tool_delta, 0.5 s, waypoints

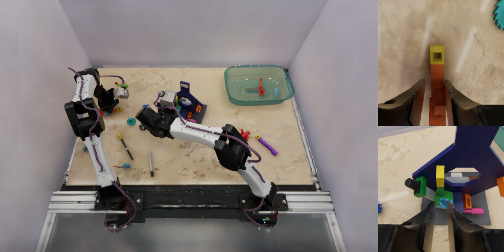R -68 797 539, 30 25 92, 95 0 -31, 19. L -403 927 617, 32 94 8, 27 0 -96, 29. Camera 954, 0 87 48, 100 0 0

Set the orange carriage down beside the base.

R500500500500500500499 L504503507500503498499
